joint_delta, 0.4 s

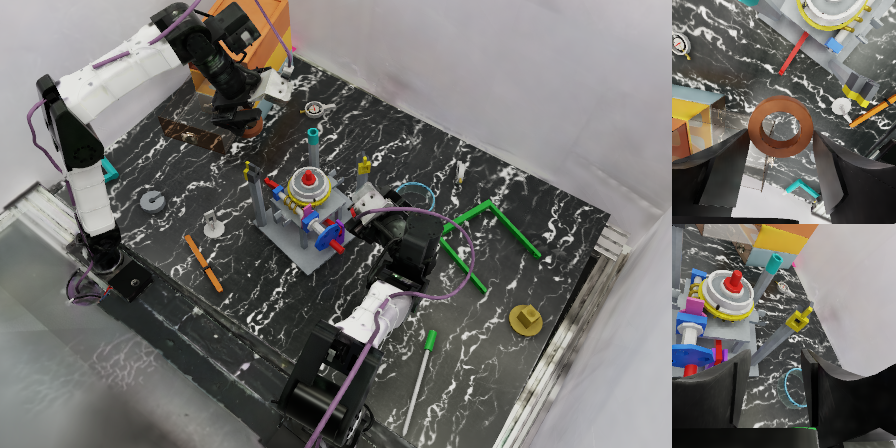R joints 9 79 41 29 -59 -38, 350 -119 230, 39 92 -9, 81 -29 51, 50. L joints -19 101 114 -81 12 43, 340 174 263, 27 -32 -91, -89 -44 -11, 61. Camera -167 -423 1105, 42 31 -85, 60 -80 1

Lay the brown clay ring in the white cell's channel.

R500500500500500500499 L383606581573522377459
